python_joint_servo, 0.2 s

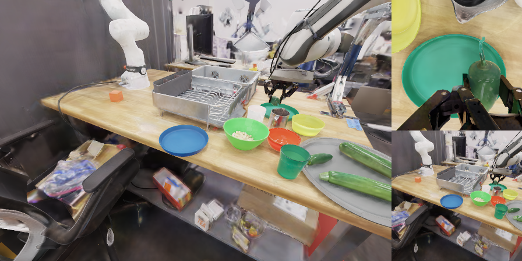R joints -10 55 -2 -79 -6 145 37, 752 -172 86, 15 -12 -98, 71 71 2, 39. Camera 263 485 390, 75 -38 -54, -45 -89 1
arm.servo_j([-0.177, 0.963, -0.040, -1.387, -0.102, 2.539, 0.648])
arm.gripper.move(0.039)

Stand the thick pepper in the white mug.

arm.servo_j([-0.176, 0.974, -0.044, -1.361, -0.102, 2.524, 0.657])
